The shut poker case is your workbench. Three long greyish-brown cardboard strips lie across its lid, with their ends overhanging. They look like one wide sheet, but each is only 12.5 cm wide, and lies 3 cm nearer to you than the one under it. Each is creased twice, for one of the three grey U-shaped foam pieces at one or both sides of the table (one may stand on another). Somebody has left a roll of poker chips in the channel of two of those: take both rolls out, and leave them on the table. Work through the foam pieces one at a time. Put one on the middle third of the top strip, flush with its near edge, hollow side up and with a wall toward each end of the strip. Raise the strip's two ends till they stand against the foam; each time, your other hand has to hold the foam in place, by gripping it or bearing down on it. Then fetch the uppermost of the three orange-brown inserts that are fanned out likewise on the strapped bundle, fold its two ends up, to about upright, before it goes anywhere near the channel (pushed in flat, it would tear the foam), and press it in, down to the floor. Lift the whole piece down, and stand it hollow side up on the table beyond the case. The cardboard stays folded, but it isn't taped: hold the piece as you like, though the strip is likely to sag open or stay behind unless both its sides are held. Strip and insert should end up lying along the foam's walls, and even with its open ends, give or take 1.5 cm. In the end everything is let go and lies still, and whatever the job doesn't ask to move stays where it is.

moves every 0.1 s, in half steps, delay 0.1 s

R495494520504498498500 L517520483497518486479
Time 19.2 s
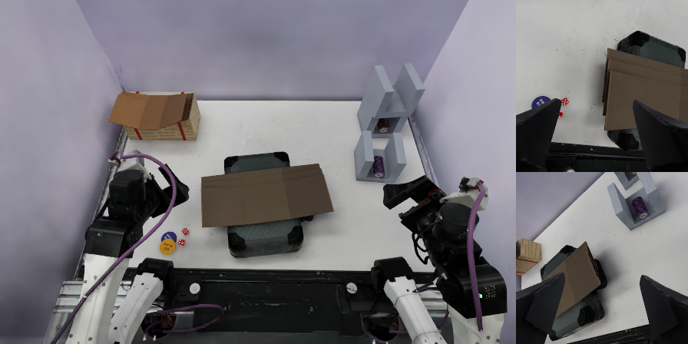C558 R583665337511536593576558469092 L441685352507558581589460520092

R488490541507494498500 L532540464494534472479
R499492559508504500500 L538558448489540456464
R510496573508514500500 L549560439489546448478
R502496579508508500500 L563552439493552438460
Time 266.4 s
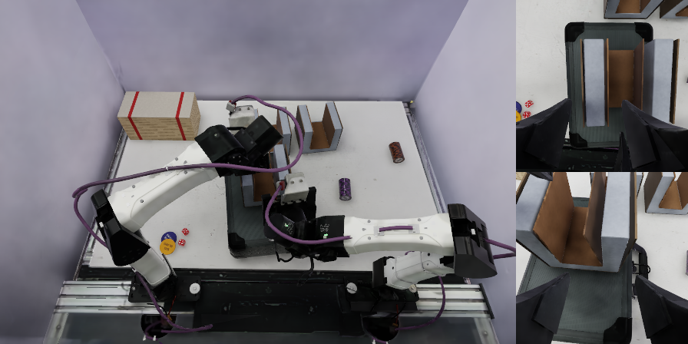C558 R515691350484531594599503516080 L491675368498574568600495508065

R514478505511508500500 L490498507
R513480504511508500500 L493498504
R511484503510506498500 L496498502
R510488501506504500500
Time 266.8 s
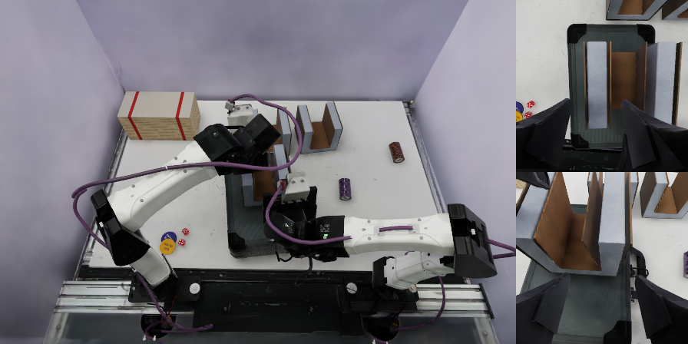C558 R515689351487527595599502513080 L490675369497574568600496508065

R507494501
R506496500
hold
R500504500
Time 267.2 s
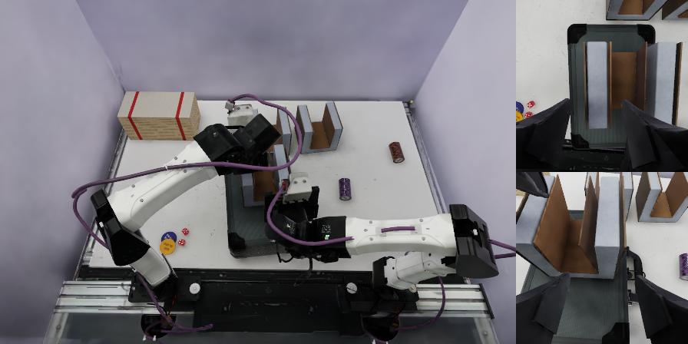C558 R516688351488525596599503512080 L490675369497574568600496508065

R500506500
R500506500
R500506500
hold
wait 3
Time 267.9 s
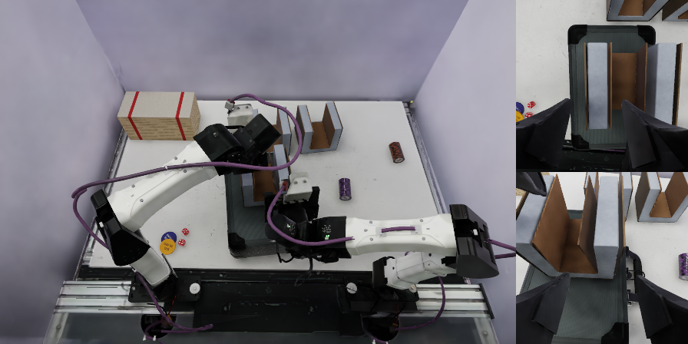C558 R516688351488525596599502512080 L490675369497573568600496509065

hold
R490500510500496500500 L502500516508500500500
R481498523500492500500 L505498532517500500500
R480496536499492501500 L507504542520498499500
R479494546500494503500 L504512545518498501500
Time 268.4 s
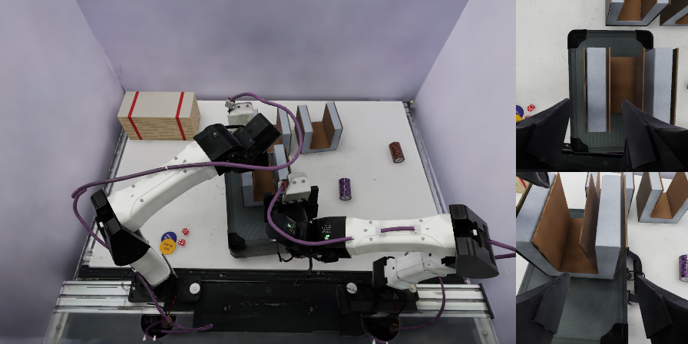C558 R516689353487526596599501514080 L491674371497570572600496508065

R480494550500494503500 L498524540516498501495
R479500552500496503500 L498530534514498500495
R484506543 L498542523510498498500
R487506534499498501500 L499544513507498496500
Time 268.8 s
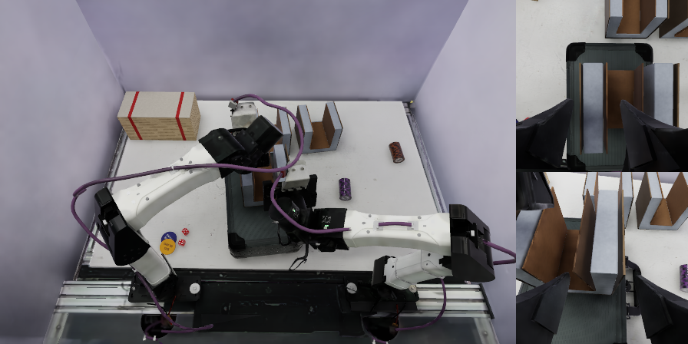C558 R516688361488526596599501512080 L491679376495566575600498509061

R486504520 L492546506503498497500
R486500512 L486550500501498499500
R485500507 L487536499
R486498506 L489520500
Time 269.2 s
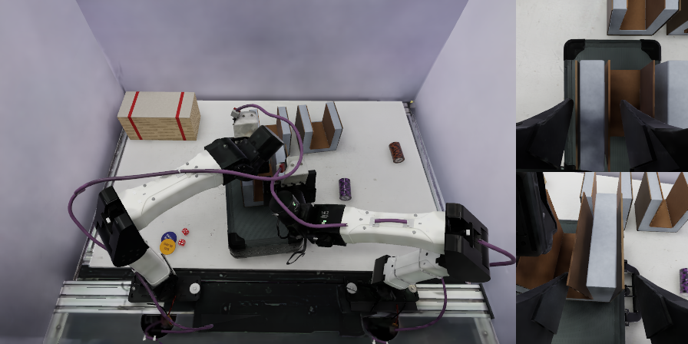C558 R516689362488526596599500513080 L490687376493567574600500509061

R492498506502498504478 L494502503
R497498506502500504478 L494498503504500496500
R500498506500500503484 L493500502
L492500500
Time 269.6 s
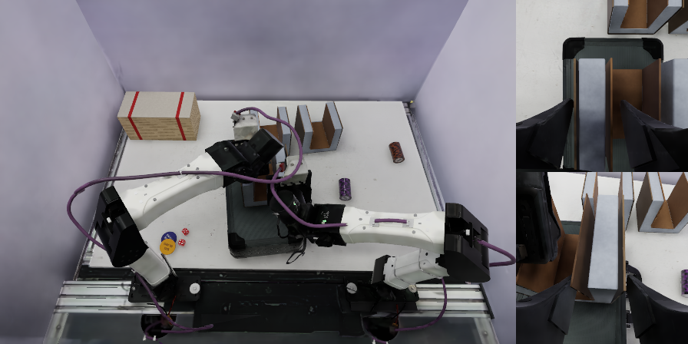C558 R516689363487526596599501513059 L491688376494566575600498509061

L492500500
L494500500
hold
L500504500
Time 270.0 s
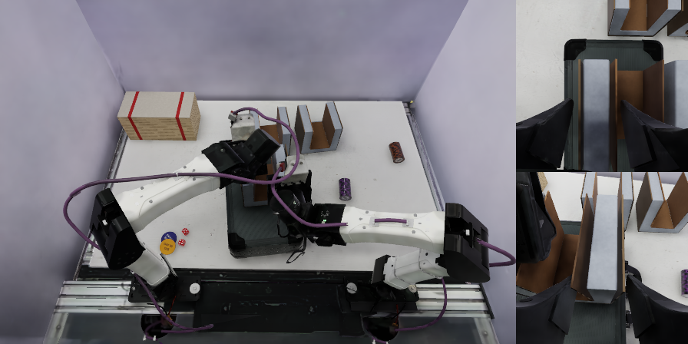C558 R516689363487526596599501513059 L490687376495565576600497509061

L500504500
hold
hold
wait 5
R499498499501500501462 L501504499500500500460
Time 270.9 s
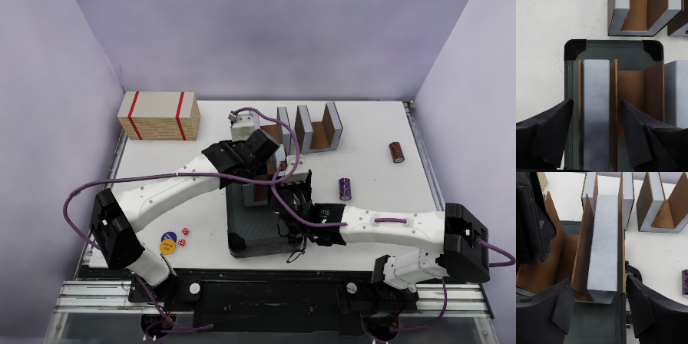C558 R516689363487526596599502513059 L490687376495565576600497509061

R499498499501500501462 L500504500500500500460
R500500500500500500472 L500504500500500500469
R500500500500500500493 L501502499499500499492
R499500499500500500493 L501502499499500499492
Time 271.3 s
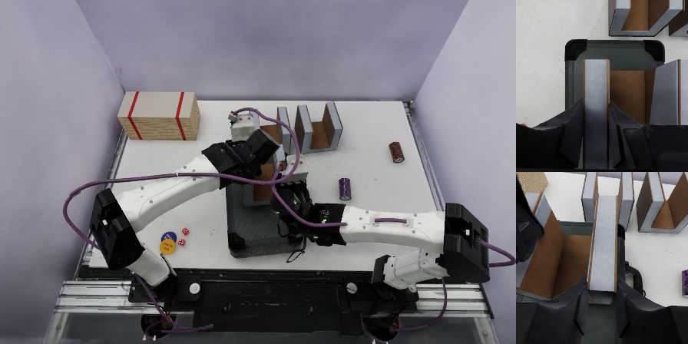C558 R516689363487526596599502513028 L490687376494565576600498509028

R499500499500500500493 L501502499499500499492
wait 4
R496480507501498499490 L502482504499502501490
R493458513 L499462510499506504490
R468442536509496503504 L488448536504508501490
R445430558514496505500 L478436561511510500490
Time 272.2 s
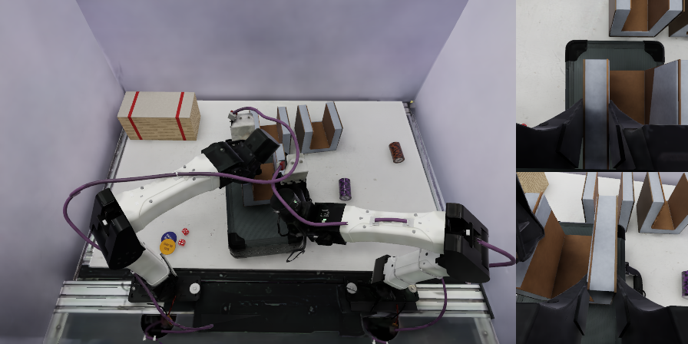C558 R515686365487525596599501513027 L489685378495565576600497509028

R419444580519496507500 L454446586517512502490
R401450593521496509500 L438450601521512501490
R395456599523496508500 L428452605524512501490
R398460599524494506500 L428456605525512499490
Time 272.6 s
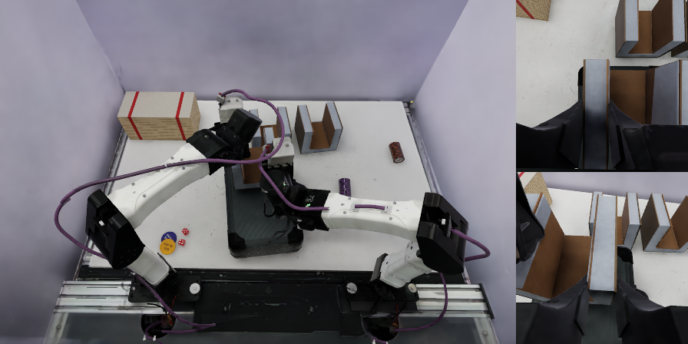C558 R505683378488519597599501512027 L479681391494561579600498509028

R402466600523494505500 L434458608527512501490
R405470600521494504500 L437458611527512501490
R411474606518494504500 L442462616527512501490
R420482611517496502490 L448470622524512501490
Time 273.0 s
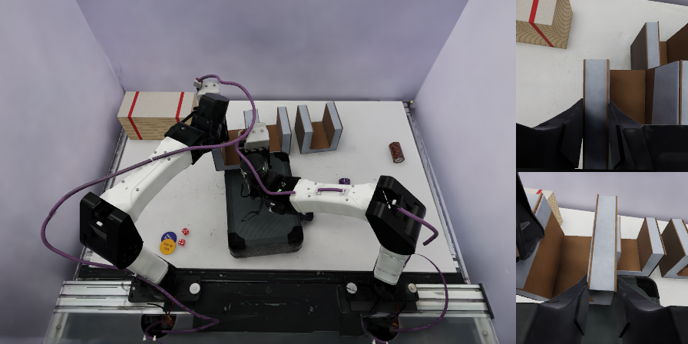C558 R490682393487511599599500513027 L464679405493554584599497510028

R428496617514496502504 L457482627523512499490
R432498618513498501500 L460482630521512501490
R443508606507498504500 L468492618518510501490
R453520593503498506500 L476502607513510501490
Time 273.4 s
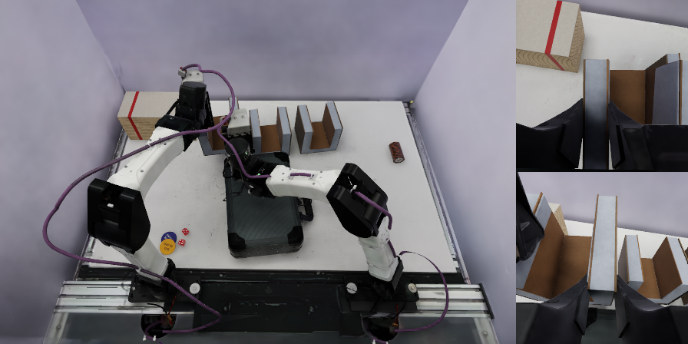C558 R480687410487508599599499513027 L454683422493551585599497511028

R469550567493498504500 L492536578503508500490
R482574549486500503500 L502564562494508497490
R488586530480500503500 L508580541487508499490
R492588520476500502500 L509584531483508498490
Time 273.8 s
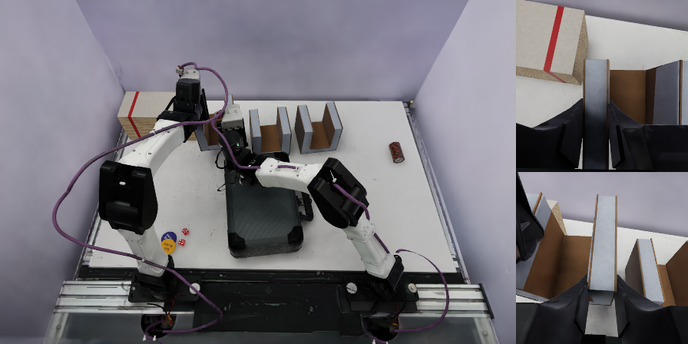C558 R477698418487513598599499513027 L451695431493556583599497510028

R492576514476498502500 L509576522483506498490
R492566512477498501500 L509568520484504496490
R492548512484498502500 L509550520489504497490
R492534512490498505500 L508536521494504497490
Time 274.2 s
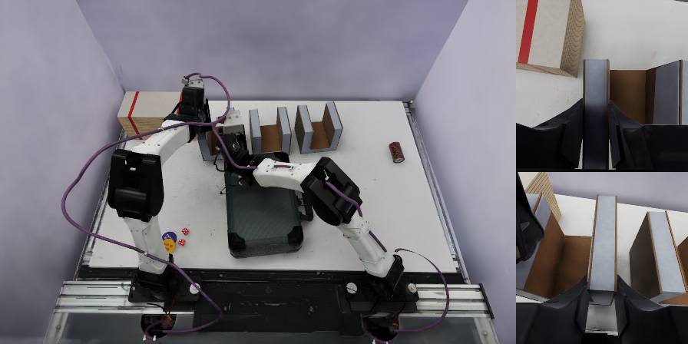C558 R477710419488524596599499513027 L451709432494565576599497510028

R492524512496498504490 L508524518
R492520512 L505518515501504499490
R492512512502500504504 L505510515
R492510512 L506510514
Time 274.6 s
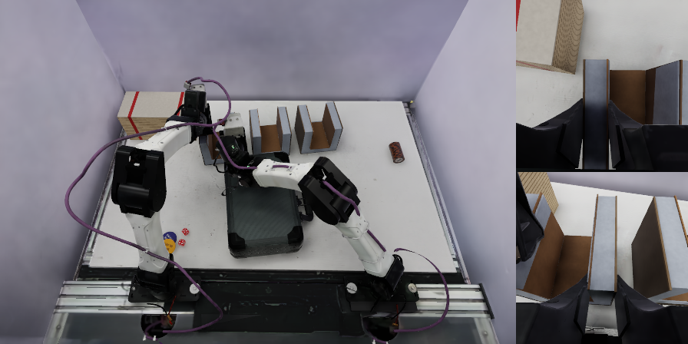C558 R477713419488526596599500513027 L451712432494566575599497510028

R493508510 L506510514
R495508509500498503490 L507510513
R495508509 L507508513
R495508509500498503504 L507508513
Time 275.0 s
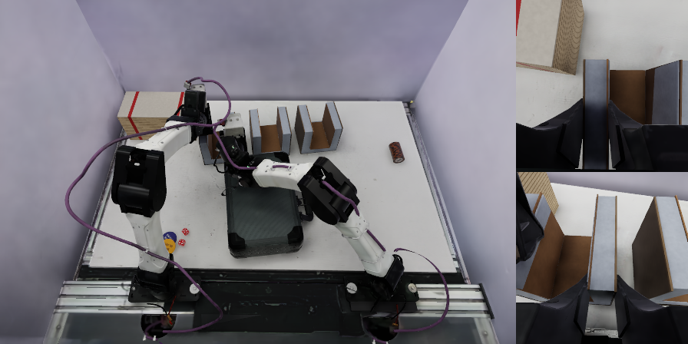C558 R477713419488526596599500513027 L451712432494566575599497510028

R493508507 L506508511
R494506506 L505508510
R494504503499498501490 L504508507
R496504502 L504506504
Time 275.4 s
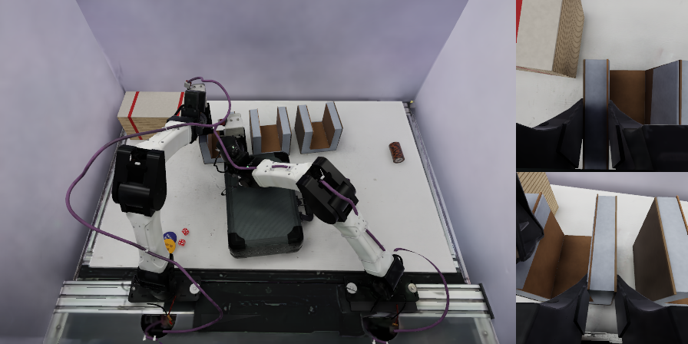C558 R477714420488525596599501512027 L451712433494565576599498510028

R497504500497500500504 L506506503
L504506501
R497502497 L506506500
R498502496499498499490 L507506498
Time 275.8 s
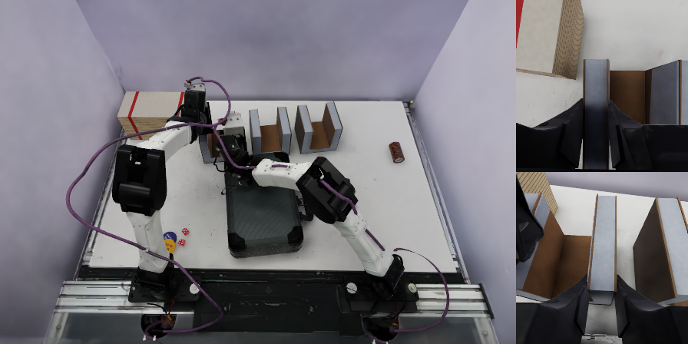C558 R477714421488525596599501512027 L451712434494565576599498510028

R498502496 L507506498
R498502496500498500504 L507506498
R498502496 L507506498
R498502496 L504506498
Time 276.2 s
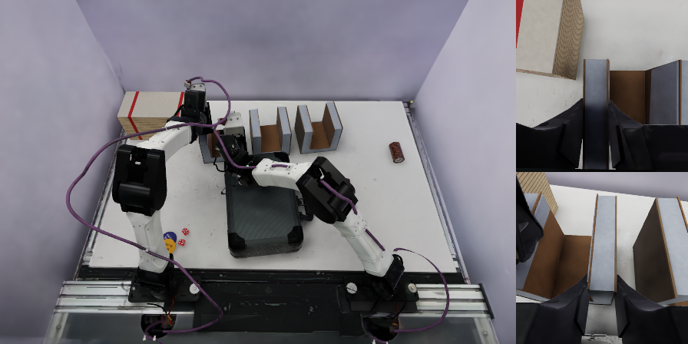C558 R477714421488525596599501512027 L451712434494564576599498510028

R498502496 L504506498
R500502497500500500523 L506506497499502499523
R500502497500500500523 L507506498497502500523
R501502499500500500519 L506506497497502500519
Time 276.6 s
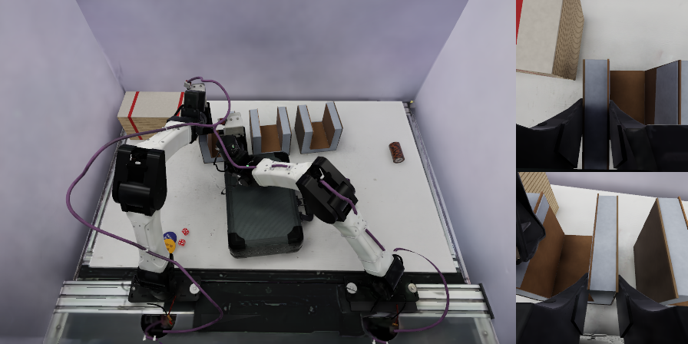C558 R476714421486526596599502514048 L452715434496566575600497508048

R508502500 L500486497
R510500501 L496466499507498501500
R510500501 L496464499507498501500
R506494503 L497464500507498501500
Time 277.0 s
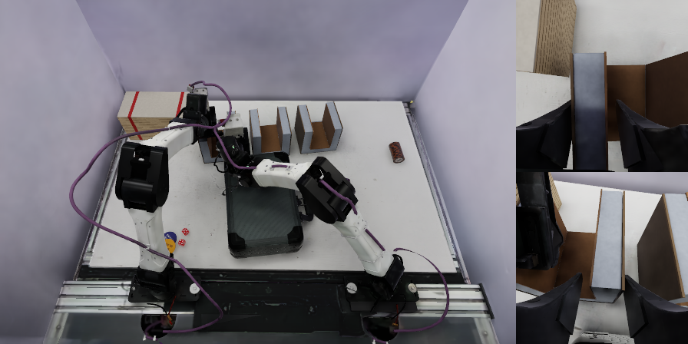C558 R476715420485527595599502515049 L452718434497568573600497507049

R509480484501506499500 L495450482503496503500
R516466466501506499500 L495440465500496503500
R518452449501506499500 L497432453
R517432436 L499434452
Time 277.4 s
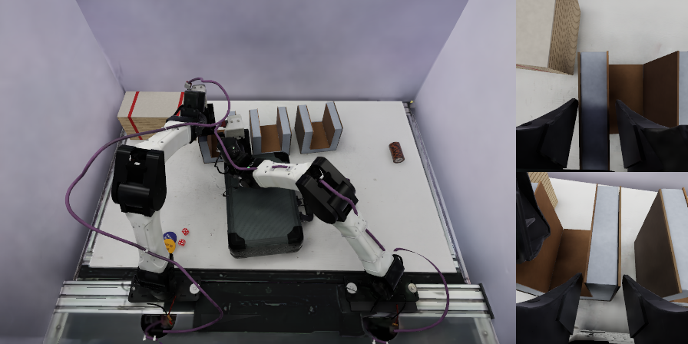C558 R478716419488527595599500512050 L451709431496566575600497508049

R508422428 L501442449494498503500
R502414425501502501500 L506452448492498503500
R505406428 L505456439492500503500
R512404429504504504500 L504450438
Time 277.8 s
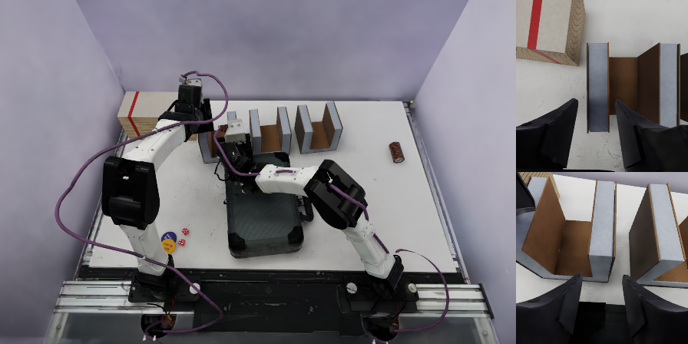C558 R479709409488528595599499513050 L451700424496567574600497509049

R531410427504504504510 L490448430499500501511
R545420424503504503510 L477456420499500501511
R559428421503502503518 L462474418499498501518
R563430422502502504512 L457490421494498503511
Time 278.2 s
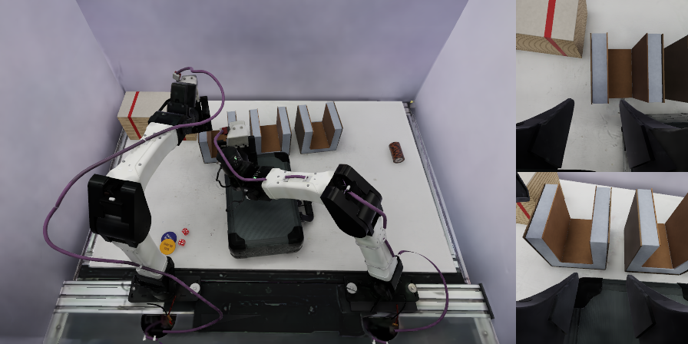C558 R483700398488527595599499513062 L450687413497563577600495508062

R547444442502502504508 L465510447492498503508
R525456465 L477524472490500505500
R508472486 L491536489489502503500
R507490490 L498544493487504505500
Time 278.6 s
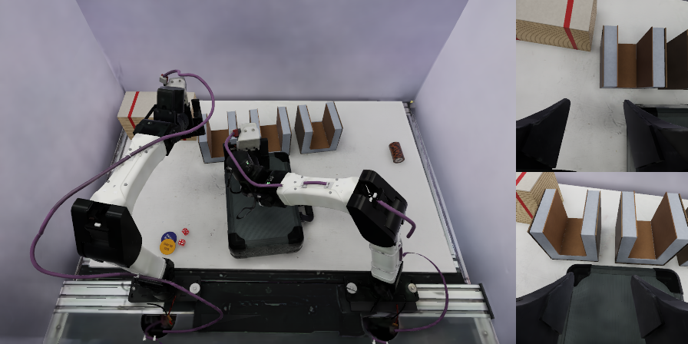C558 R489694392487526596599502513070 L446683407495562578599495510069

R505490489 L497540494489504503500
R504490490 L498538496489504503500
R503488491 L497532497492504503500
R501486496 L497524500493502502500
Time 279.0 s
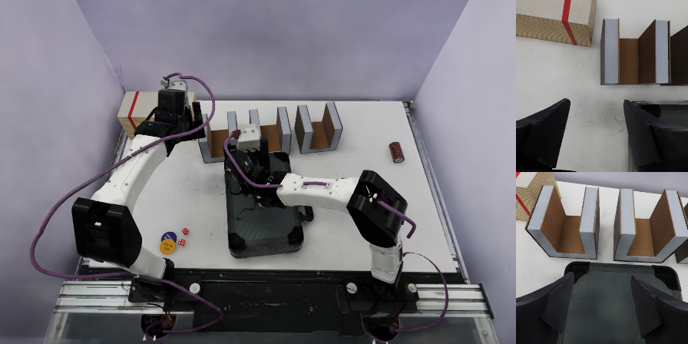C558 R489695391488527595599500512070 L446686406496564577600496509069

R503488500 L497518503
R501492501 L499512504
L500504503
hold
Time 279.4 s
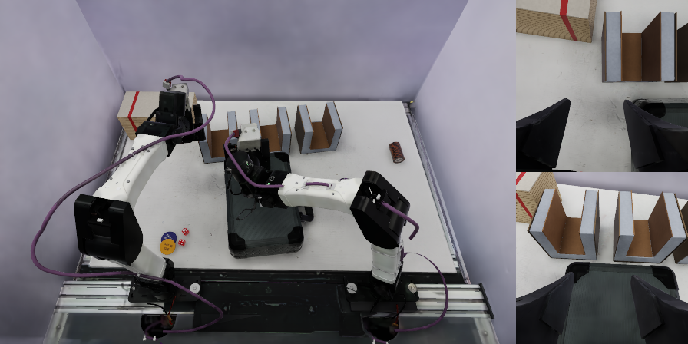C558 R489693391488526596599501512070 L446689407496566575600497508069

L500496500
L500494500
L500494500
L500496500
